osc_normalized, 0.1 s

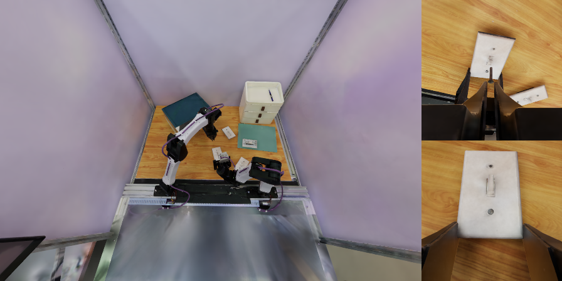R 218 -31 27, 91 27 -32, 29 -96 1, 69. L 327 24 150, 11 -4 -99, 49 -87 9, 5. Camera -158 25 954, 50 1 -86, 2 -100 0

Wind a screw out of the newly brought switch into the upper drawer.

[0.000, 0.000, 0.000, 0.000, 0.000, 0.000, -0.31, 0.034, 0.046, 0.055, 0.003, -0.025, -0.112, 1.00]
